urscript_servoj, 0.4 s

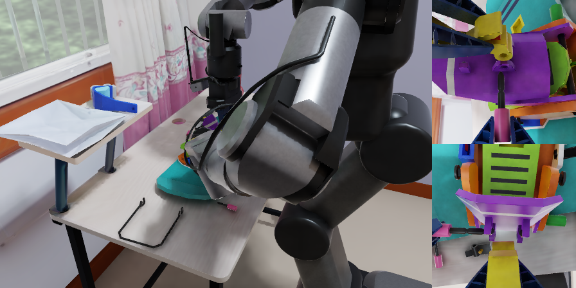R joints -87 -35 87 -106 -80 72 13, 260 7 148, -5 6 -100, -16 -99 -5, 20. L joints -7 59 -50 -108 -33 -14 91, 294 71 115, 41 -83 -39, -54 12 -83, 12. Camera -64 816 601, 35 -79 -50, -91 -41 0
servoj([-1.5151, -0.6031, 1.5109, -1.8535, -1.4007, 1.2650, 0.2256]) # right
rq_move(206) # right
servoj([-0.1275, 1.0276, -0.8754, -1.8923, -0.5754, -0.2386, 1.5920]) # left
rq_move(224) # left

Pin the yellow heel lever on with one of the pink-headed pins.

servoj([-1.5154, -0.5897, 1.5130, -1.8215, -1.4156, 1.2795, 0.2422]) # right
rq_move(255) # right
rq_move(255) # left
